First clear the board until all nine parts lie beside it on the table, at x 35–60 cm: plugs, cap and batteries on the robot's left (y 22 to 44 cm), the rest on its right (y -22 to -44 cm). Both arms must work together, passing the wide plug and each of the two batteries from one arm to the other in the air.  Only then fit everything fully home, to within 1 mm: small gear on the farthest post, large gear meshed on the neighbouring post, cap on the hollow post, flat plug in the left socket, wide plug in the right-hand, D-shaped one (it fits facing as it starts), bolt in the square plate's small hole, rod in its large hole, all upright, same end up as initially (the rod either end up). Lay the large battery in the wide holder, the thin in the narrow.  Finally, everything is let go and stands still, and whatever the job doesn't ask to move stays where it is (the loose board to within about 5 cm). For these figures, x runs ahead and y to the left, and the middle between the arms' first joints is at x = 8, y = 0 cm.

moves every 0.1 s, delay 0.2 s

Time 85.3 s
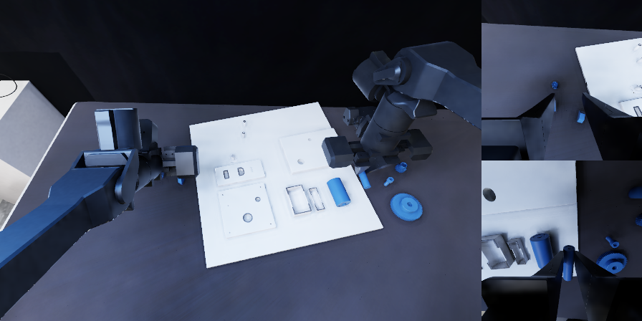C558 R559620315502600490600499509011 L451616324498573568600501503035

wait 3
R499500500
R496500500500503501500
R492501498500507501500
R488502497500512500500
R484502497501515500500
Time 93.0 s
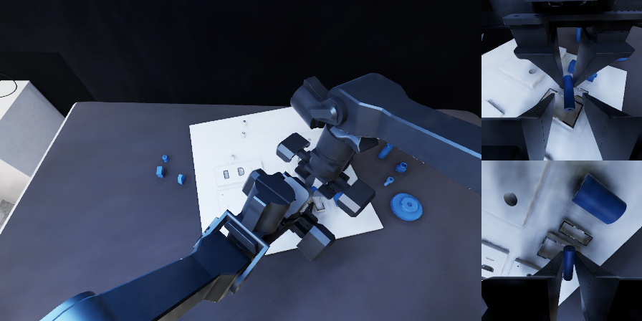C558 R532622305494600494567499426011 L527621301563553557567501425035

L500499500500500500487
hold
hold
hold
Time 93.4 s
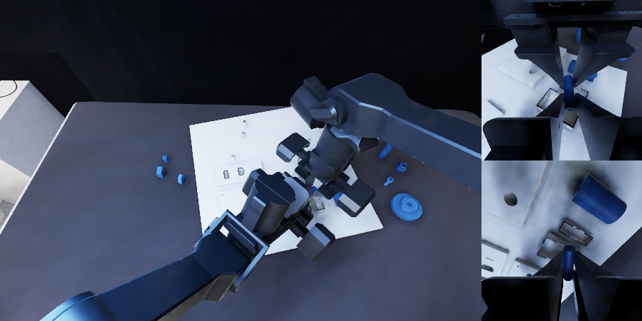C558 R532622305494600494567499426011 L527621301563553557567501425011

hold
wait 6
R500500500500500500537
R500500500499500500537
R500500500499500500525
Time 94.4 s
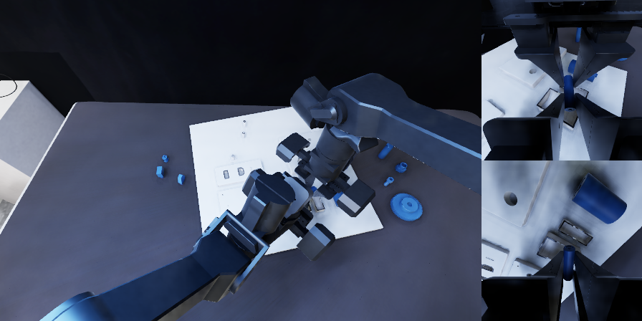C558 R532622305494600494567499426021 L527621301563553557567501426011

hold
hold
hold
hold
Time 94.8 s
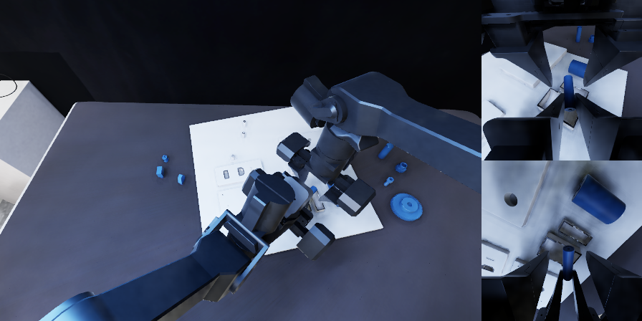C558 R532622305495600493567499426046 L527621301563553557567501426011

hold
R500485499 L495493496
R500470499 L491484492
R508469506 L488482490
R516476513 L488483489
R512488510 L493490493
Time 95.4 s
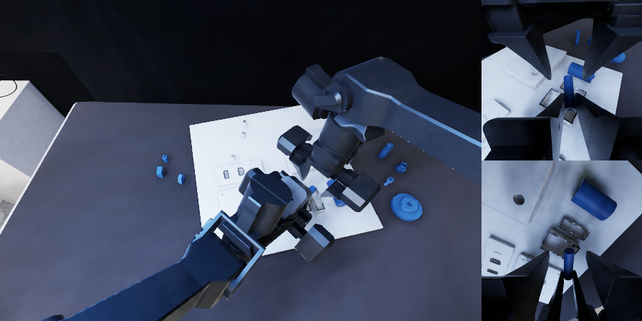C558 R532615305494600493567499426046 L525617299563552557567501426011

R503496503 L497498498
hold
hold
hold
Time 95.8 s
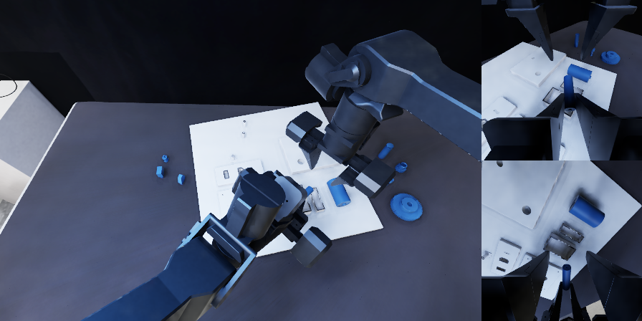C558 R535611308494600493567499426046 L523613297563553557567500426011

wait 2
L496501502500498500500
L484503510500494500500
L465504521500488500500
L446507530500482500500
L431509532500477500500
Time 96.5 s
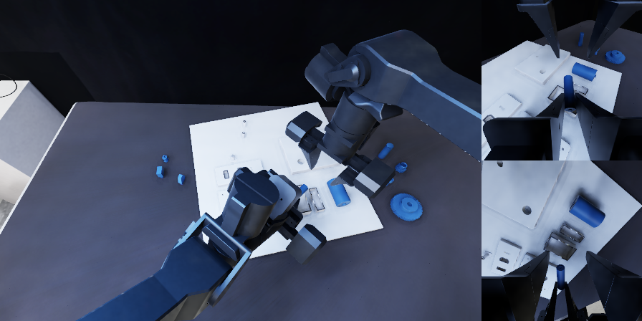C558 R535611308494600493567499426046 L519614299560553560570501429011

L420510529500473500500
L410511524500471500500
L405511516500470500500
L405512505500470500500
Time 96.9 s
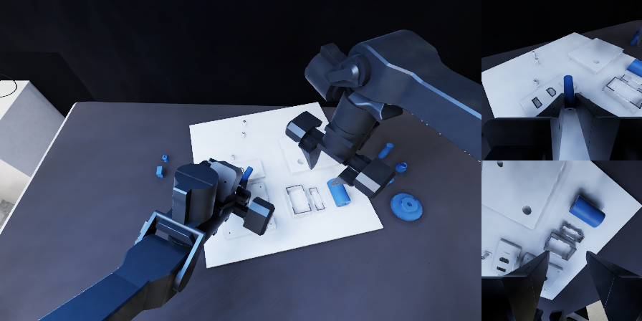C558 R535611308494600493567499426046 L490617311537553576590501456011

L410511495500470500500
L417511488500472499500
L428508483500475499500
L441507482500479500500
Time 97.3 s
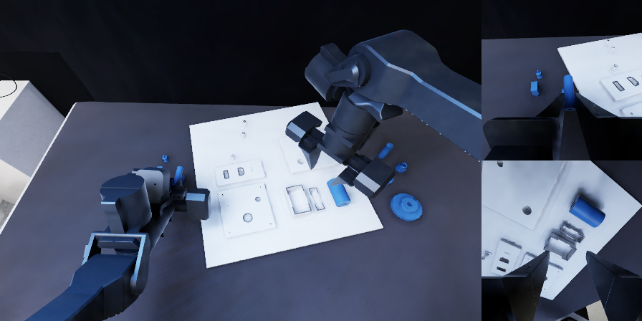C558 R535611308494600493567499426046 L454622311503553585600501496011

L458506483500484500500
L476503489500491500500
L490501495501496500500
L498500499
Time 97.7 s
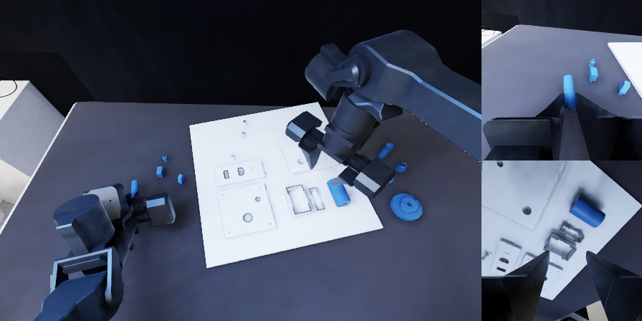C558 R536611308494600493567499426046 L432624304480553583597501523011

hold
hold
hold
hold
